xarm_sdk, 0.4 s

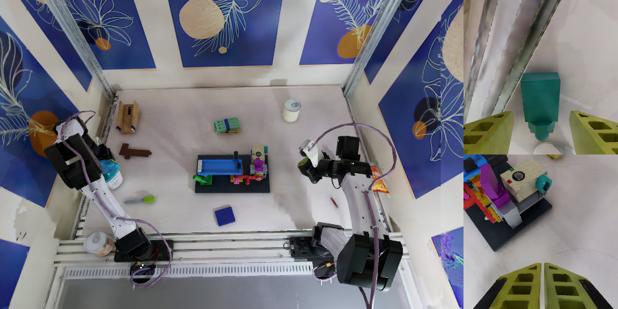R 252 -254 144, 49 52 -70, 73 -68 0, 0. L 343 525 17, -9 -6 -99, 49 -87 1, 49. Camera -169 -15 949, 51 1 -86, -2 -100 -2
right.set_servo_cartesian([252.3, -253.6, 144.5, 179.7, -45.9, 47.1])
right.set_gripper_position(0)
left.set_servo_cartesian([342.9, 525.4, 17.2, 179.5, 6.1, 29.1])
left.set_gripper_position(446)

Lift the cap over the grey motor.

right.set_servo_cartesian([252.2, -253.4, 144.6, 179.8, -46.0, 47.1])
left.set_servo_cartesian([343.4, 527.1, 11.9, 179.4, 5.4, 29.6])
left.set_gripper_position(455)
